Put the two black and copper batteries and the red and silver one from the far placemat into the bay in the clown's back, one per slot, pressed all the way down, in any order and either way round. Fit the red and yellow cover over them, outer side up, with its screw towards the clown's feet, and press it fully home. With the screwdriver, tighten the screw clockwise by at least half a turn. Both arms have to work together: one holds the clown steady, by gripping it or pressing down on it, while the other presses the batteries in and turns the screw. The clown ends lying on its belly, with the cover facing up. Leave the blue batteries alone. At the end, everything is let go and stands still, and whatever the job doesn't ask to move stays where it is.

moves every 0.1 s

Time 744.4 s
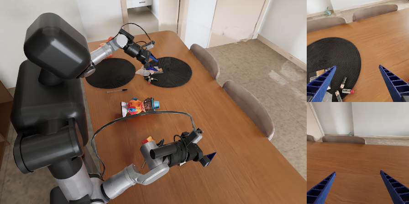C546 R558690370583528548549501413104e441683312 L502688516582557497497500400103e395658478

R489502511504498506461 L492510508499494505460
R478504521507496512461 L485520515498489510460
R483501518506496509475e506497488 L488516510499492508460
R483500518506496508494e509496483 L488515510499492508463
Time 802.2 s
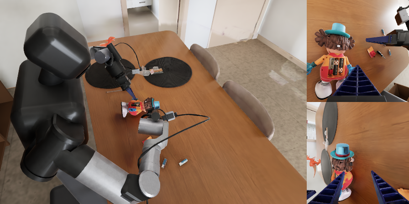C546 R496711424506567574528570435063e485656308 L471693444558569458508443418000e367641483

R495496479484495495500 L503489500482496497500
R494497478484495496500e510487507 L504489499481496497500
R495497477483495496500e510487509 L503490499481497497500
R495496478484496496500 L503491498482497497500
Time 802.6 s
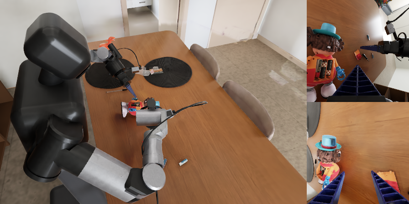C546 R495710414507582556537550422063e490649311 L472688443563552443507422437000e365648479

R494496480484495495500 L504491497482496498500
R492498478483495496500 L504492495481497498500
R493497478483495496500 L505492494481497497500
R493497478484495496500 L506491493481497497500
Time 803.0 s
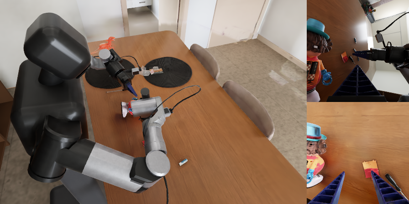C546 R493709404510593535545527415063e494643317 L474684440567532434506408461000e365657473

R493498478484495496500 L505492492482497497500
R493499478483495496500 L505492493482497497500
R494499480484495496500 L504493493482498498500
R497499488490497497500 L503496496489499499500
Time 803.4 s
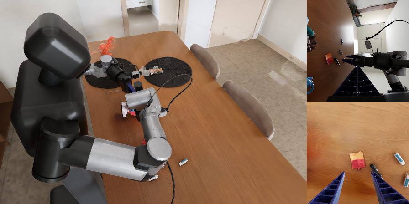C546 R490709396514598514551505414063e496639325 L475681437570513430503401485000e366664467

R494503495496499499500 L502498497493499499500
R491507498498500500500 L502497497494499498500
R490508498498499500500 L502498497494499499500
R492506498 L502498498495499499500
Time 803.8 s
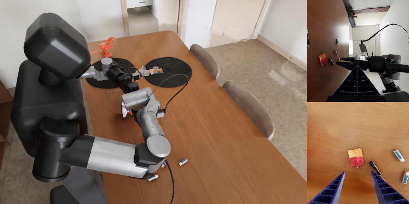C546 R487711394514598511552502414063e495639327 L476679436572506430501400493000e367667464

R493505499e502495504 L501499498496499499500
R493505499499499500500e502494505 L501499498496499499500
R495505498498499499500 L501499498496500500500
R494505499 L501499498496500500500
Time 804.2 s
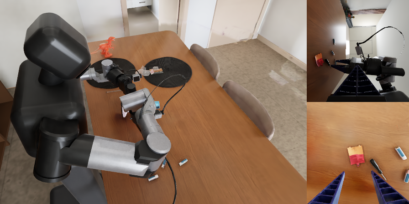C546 R485713394515598510552501415063e496638328 L476679435572501431501400499000e368668463

R496503500
R498501500
Re501497502
hold
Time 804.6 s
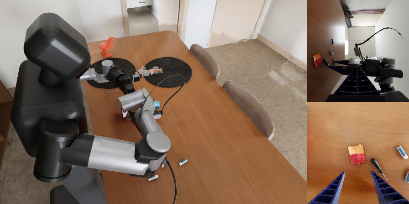C546 R484714394515598509552500415063e495638328 L477678435572500431500400500000e368669462

hold
hold
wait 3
R502512501500496500500
R504523503500492500500
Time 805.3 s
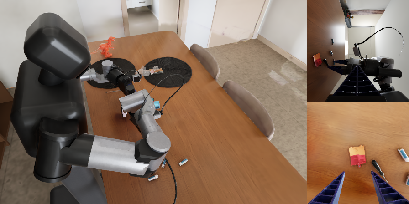C546 R485716394515598511556501417063e495639328 L477678435572500431500400500000e368669462

R503518500499495500500
R502515500499496500500
R503518502500494500500
R502519500499494500500
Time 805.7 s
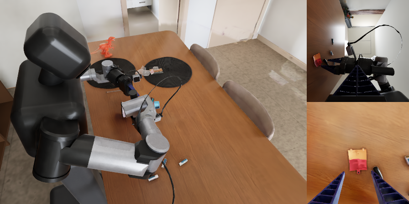C546 R486723395514598511563500422063e494641328 L477678435572500431500400500000e368669462

R502511500
R501509500
R500510500
R499510499
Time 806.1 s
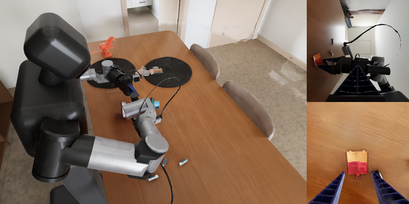C546 R486727395514598511564500423063e494643329 L477678435572500431500400500000e368669462

R500509500
R501509500
R500509500
R500508500
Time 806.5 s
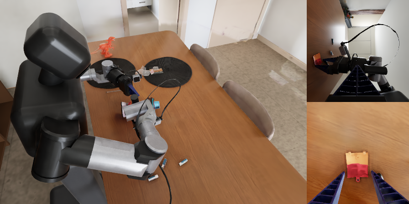C546 R486730395514598511564500423063e493644329 L477678435572500431500400500000e368669462

R500505500
R500503500
hold
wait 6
R500500500500500500492
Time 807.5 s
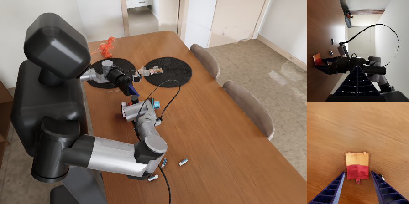C546 R486731395514598511564500423061e493645329 L477678435572500431500400500000e368669462

R500500500500500500492
R500500500500500500484
R500500500500500500484
R500500500500500500484
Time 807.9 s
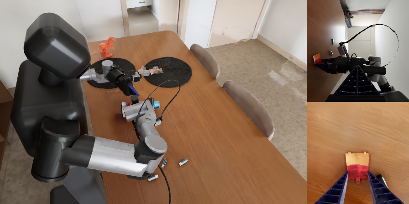C546 R486731395514598511564500423046e493645329 L477678435572500431500400500000e368669462

R500500500500500500484
R500500500500500500492
R500500499500500500492
R500492500500500500492 L502500497
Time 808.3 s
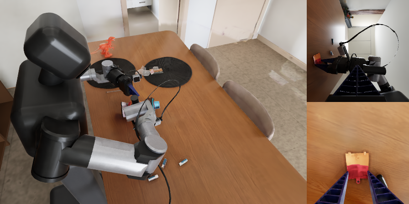C546 R486731395513599511564499423046e493644329 L477679435572500431500400500000e368669462

R500484500 L505500494
R502471502505501503490 L506500493
R503464502510502505490 L505499494
R505462503511502505490 L505500495
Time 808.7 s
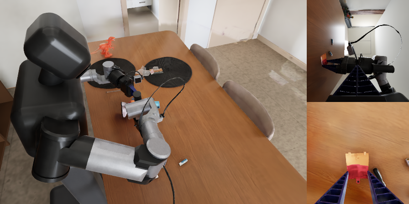C546 R487720395509598518563509422046e495640322 L479679433572500431500400500000e369670462

R504466503513502507490 L506500494
R508467503515503508490 L506500494
R510475501516503508490 L506499493
R509481502516503508490e490505463 L507499493
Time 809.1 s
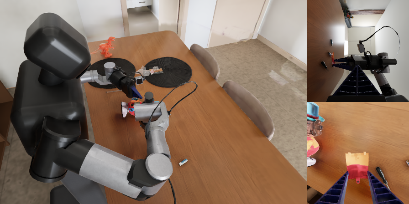C546 R490708396498592538558532425046e495637307 L481679431572500431500400500000e371670462

R509486500515504509490e488508465 L507499492
R510485501516504510490 L507499492
R512486500516504509490 L507499493
R513486501515505509490 L507499493
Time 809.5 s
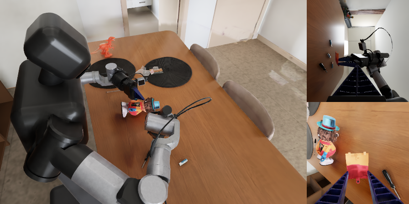C546 R493703397488580559549556433046e490640295 L484679428572500431500400500000e373671461

R511486501515504509490 L507500493
R512485502515504508490 L507500492
R511486502515505509490 L507499493
R510485503515505509490 L506499493
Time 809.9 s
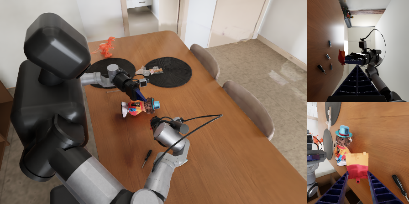C546 R496697399481563575537575446046e485644289 L487679425572500431500400500000e375672461

R508485504515504509490 L506499493
R507484506516504509490 L507499492
R506484506516504509490 L507499492
R506484506515504510490 L507499493
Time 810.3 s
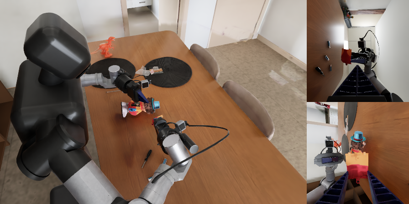C546 R498690401478542588524590463046e480651287 L490679422572500431500400500000e377673460

R505484507515504510490 L507499493
R505484507516504509490 L507500493
R504491504509502505490 L504500496
R504492503507502505490 L503500497
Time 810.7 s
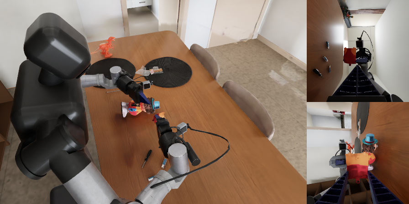C546 R499685404478524595513597479046e475659290 L492678420572500431500400500000e379674460

R504487504510502505490 L504500497
R503489504510502506490e490516510 L505500496
R503494502505501504490 L503500497
R503494501505501503490 L502501498
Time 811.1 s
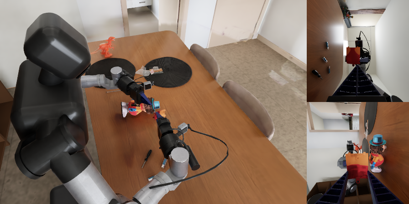C546 R500682405478512597506599489046e472663293 L493678419572500431500400500000e380674460

R503492502506502503490 L503501498
R502492503507502504490 L504500497
R502491503508501504490 L503500497
R502493502506501503490 L502500498
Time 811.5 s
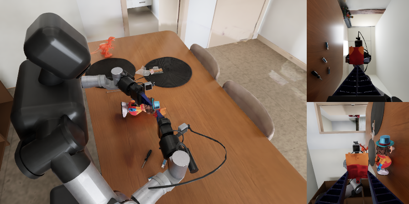C546 R500680406480502598501600498046e471666296 L495679418572500431500400500000e381674459

R503496501503501502490
R502497500
R501497500
R501497500
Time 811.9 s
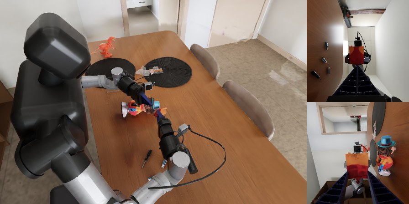C546 R501679407480500598500600499046e470667296 L495679418572500431500400500000e381674459

R501497500
R501497500
R500498500
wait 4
L507500493500499500540
L514501485500499500540
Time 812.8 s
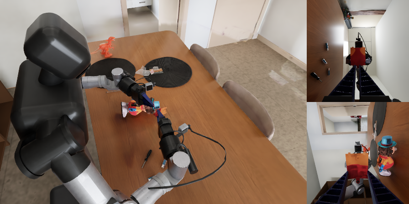C546 R501679407480500598500600500046e470667296 L497679416573500431501400500020e382675459

L515500482500500499540
L513500486500500500533
L511501490500500500520
L506501495500500500508
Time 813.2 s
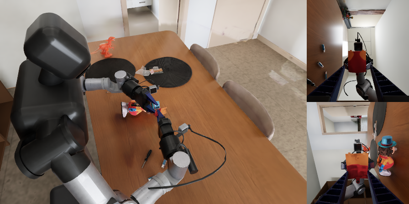C546 R501679407480500598500600500046e470667296 L502678410573500431500400500062e387676457

L505501496
L505501496
L506501495
L506502496
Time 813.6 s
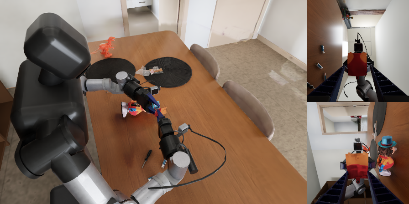C546 R501679407480500598500600500046e470667296 L504679409573500431500400500062e389677457

L505501495
L505501495
L504501497
L502501499
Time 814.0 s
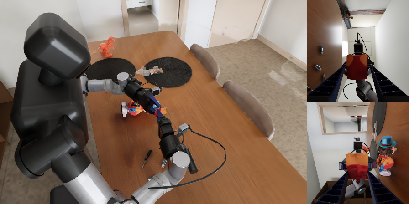C546 R501679407480500598500600500046e470667296 L506678407573500431500400500062e390677456

hold
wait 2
L500501501500500500492
L500501501500500500492
L500500501500500500484
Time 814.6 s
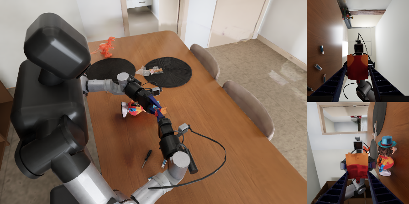C546 R501679407480500598500600500046e470667296 L506679407573500431500400500053e390677456

L500500500500500500484
L500500500500500500484
L500500500500500500484
L500500500500500500492
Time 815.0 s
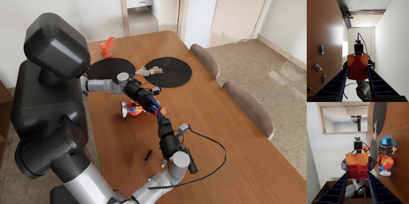C546 R501679407480500598500600500046e470667296 L506679407573500431500400500045e390677456

L500500500500500500492
L500500500500500500492
hold
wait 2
R500500500500500500517
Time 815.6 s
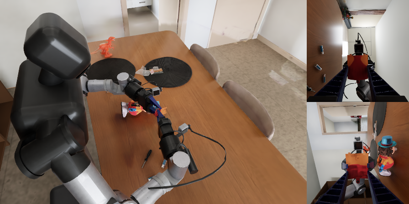C546 R501679407480500598500600500048e470667296 L506679407573500431500400500045e390677456

R500500500500500500517
R500500500500500500512
hold
hold
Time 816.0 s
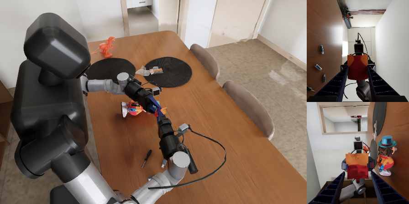C546 R501679407480500598500600500061e470667296 L506679407573500431500400500045e390677457

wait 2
R502501485 L490501511505502501490
R505502470 L480502522511503503490
R505504477 L485501517508501502490
R502506487494498496500 L488502511508502502490
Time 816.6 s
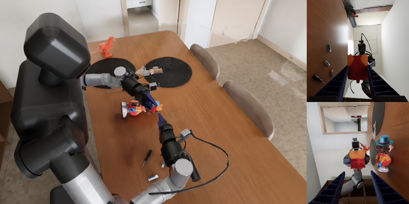C546 R502679399480501598501600499061e470665292 L500679413571510430503401490045e387672464

R498508488490495491500 L486505515512503504490
R497510488488493488500 L485505519514504504490
R495512490487492489500 L486503516514504503490
R495511490487491488500 L487504517514504503490
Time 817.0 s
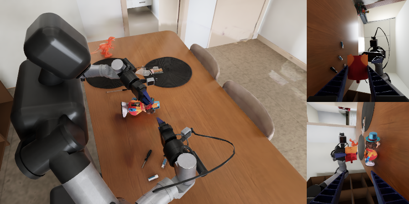C546 R501683394472521594517597483061e475658288 L494682420566527430508405471045e384664473

R495511490487491488500 L487503517514504504490
R495512491487492488500 L488504517514504504490
R495512491487492488500 L488504516514504503490
R495512490486492488500 L488504517514504504490
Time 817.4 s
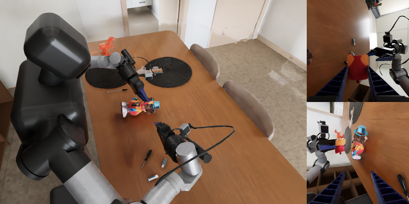C546 R500688390468543584536588469061e480651287 L489684427560545434512413452045e384655480

R496512489486492488500 L487504517515504504490
R495511490487491488500e509489502 L488504517515504503490
R495512490487491488500e508490504 L487504516514504504490
R496510491488492488500 L487504517514504504490
